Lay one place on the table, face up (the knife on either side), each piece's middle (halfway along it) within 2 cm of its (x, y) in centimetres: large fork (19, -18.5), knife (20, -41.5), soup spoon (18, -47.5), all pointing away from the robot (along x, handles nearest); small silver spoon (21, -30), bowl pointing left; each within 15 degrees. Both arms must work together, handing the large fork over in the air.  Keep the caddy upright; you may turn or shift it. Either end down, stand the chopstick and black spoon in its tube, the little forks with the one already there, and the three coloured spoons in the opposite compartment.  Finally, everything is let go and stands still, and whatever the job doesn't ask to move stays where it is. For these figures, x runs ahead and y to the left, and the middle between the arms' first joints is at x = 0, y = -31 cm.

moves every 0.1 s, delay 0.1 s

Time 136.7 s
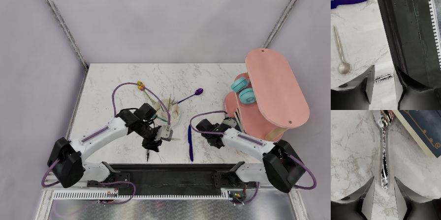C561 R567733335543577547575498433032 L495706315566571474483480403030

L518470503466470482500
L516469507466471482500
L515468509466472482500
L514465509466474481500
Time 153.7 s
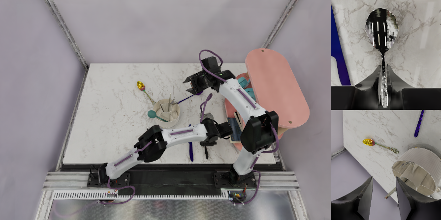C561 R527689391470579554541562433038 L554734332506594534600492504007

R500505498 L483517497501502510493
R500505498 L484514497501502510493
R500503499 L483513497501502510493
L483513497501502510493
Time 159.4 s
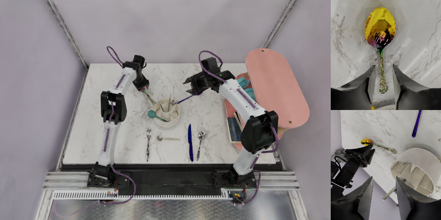C561 R528690390470579553541561432038 L467732420502596529579481558026

hold
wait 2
R504511500495500497500 L500506499500498500500
R508522501490501494500 L501513499501496500500
R514542508482502488500 L501517497500496500500
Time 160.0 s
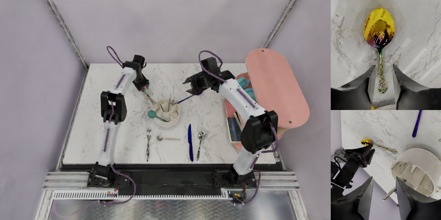C561 R527691391471580553541560432038 L467732420503596529579480558026

R522559513477503483500 L500518495499497500500
R529571520475504480494 L500507499
R535577520475503479494 L500503502502498499500
R535571520480503481492 L501505501
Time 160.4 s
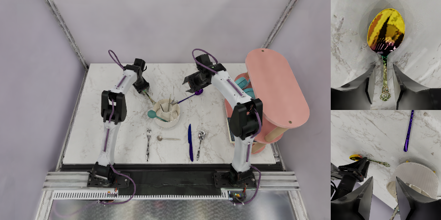C561 R529706401481590539544543422036 L467738419502596527578481560026

R533562520485502483500 L501509499
R532550510488502486494 L501509498
R531541503490501489500 L500509497
R526531494492500491500 L500509497
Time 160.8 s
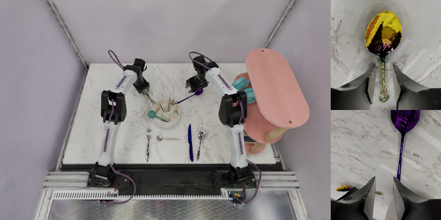C561 R535725411494596528546528415028 L467738420503596529578480559026

R521523492493499493500 L501509497
R515515492495499494500 L501509496
R510511491496499495500 L500509496
R509509491496499496500 L499509496499499501491
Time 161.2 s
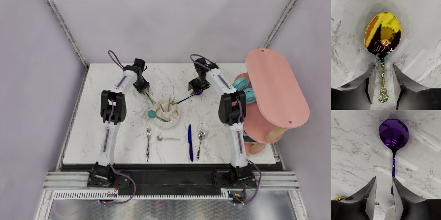C561 R539731411497597525546523414027 L467738420503595530578479559026

R509508491496499496500 L499509496498499501491
R509508491496499496500 L499509497498499501493
R509508490496499496500 L499507498
R508507490496499496500 L499507497
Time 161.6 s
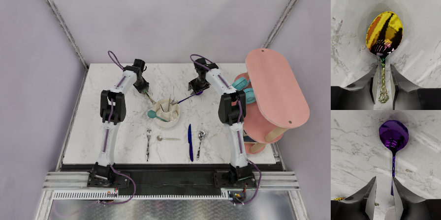C561 R540731411498597525546523414027 L467738420503595530577479560018

R507507491496499497500 L499507497
R505503494497500498500 L498507497498500501492
R503501496 L498507498498500501492
R502500497 L499507498498500501495
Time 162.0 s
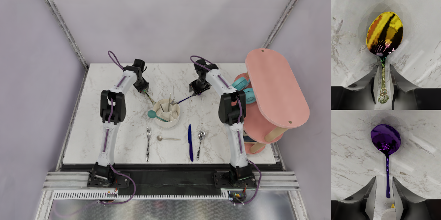C561 R541733410501597523548520414027 L467738420503595530577479561013

L499506498
L499506498
L499506498
L499505498499500501489
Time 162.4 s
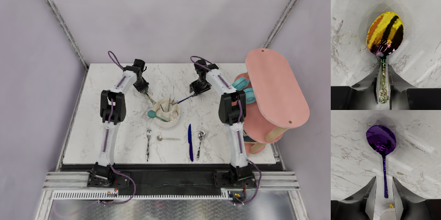C561 R542733409501598521548518414027 L467738420502595530577479561011

R499499502 L499506498499500501489
R499499501 L499505498499500501494
R499499502 L499505498499500501494
R499499502 L499505498499500501494
R499499501 L498498493496500501494
R499499502 L497492488494500502494
R499499502 L497477492496500501494
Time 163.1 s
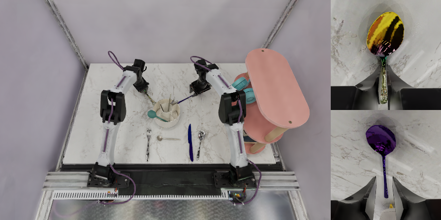C561 R542733409501598521548518414027 L467738420502595530577479561006

R499499502 L498462495499500501494
R499499501 L496438499506500501494
L495415503513499501494
L497389509524499501494
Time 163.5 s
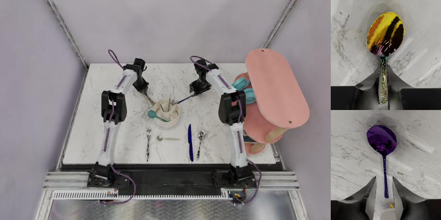C561 R542733409501598521548518414027 L466738418500597525577484562006

L499362512534498502494
L506348504540498502494
L513348496543498503494
L521362483543498502494
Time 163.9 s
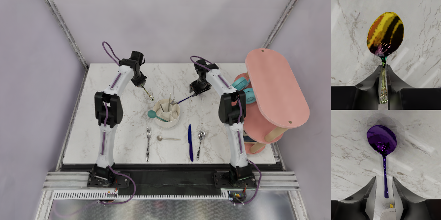C561 R542733409501598521548518414027 L465714416495591541577477559006

L525375474542498502494
L525384466544497500494
L523383463548496499494
L521389456551495497494
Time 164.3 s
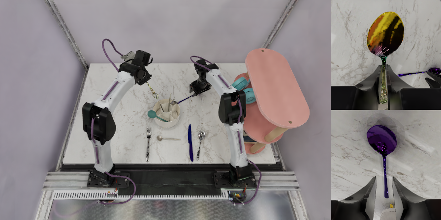C561 R542733409501598521548518414027 L474691404491575565581467549006

L518392451554495496494
L514412449552496497494
L510429449548496498494
L506446456543496498494
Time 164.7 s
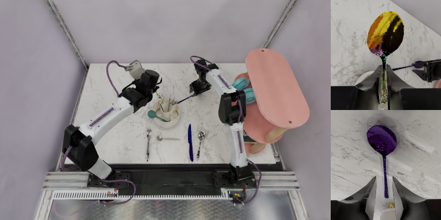C561 R542733409501598521548518414027 L483677385492546588584456531006

L504456462538496498494
L503463469534497496494
L503465473530498495494
L502467477526499493494
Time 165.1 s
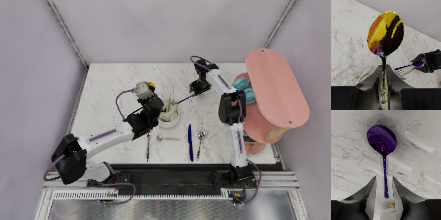C561 R542733409501598521548518414027 L488682371493522597590458516006

L501469479522500493494
L499472484518499492494
L498479487514499492494
L498485491510499494494
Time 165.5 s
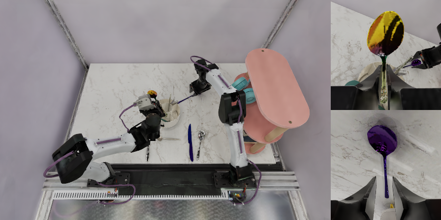C561 R542733409501598522548518414027 L490685365494508599591459509006

L498489493507499497494
L498483495506499497494
L499478496506500496494
L499474497506501494494
